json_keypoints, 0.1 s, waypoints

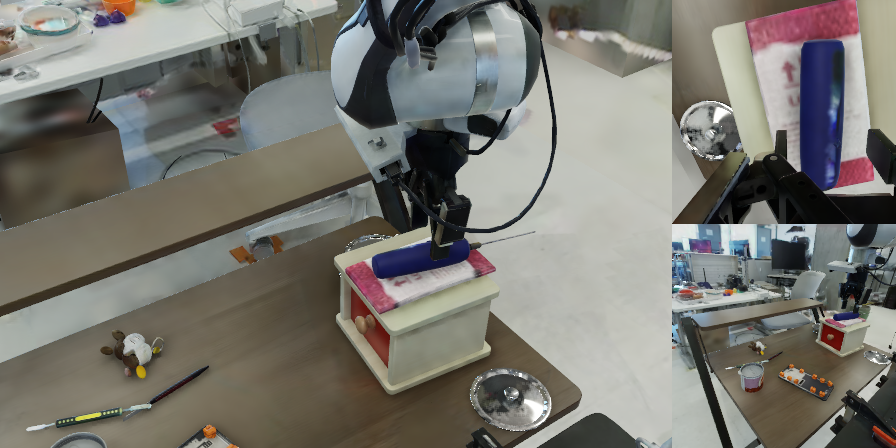R 584 -207 164, -1 0 -100, 97 -24 -1, 62. Camera 23 259 732, 68 -41 -60, -51 -86 0
{"arm": {"points": [584.7, -206.8, 284.5, 543.6, -197.8, 164.8, 623.5, -217.1, 164.1]}}

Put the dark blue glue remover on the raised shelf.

{"arm": {"points": [583.1, -209.8, 272.5, 542.5, -200.8, 152.7, 622.6, -217.5, 152.2]}}
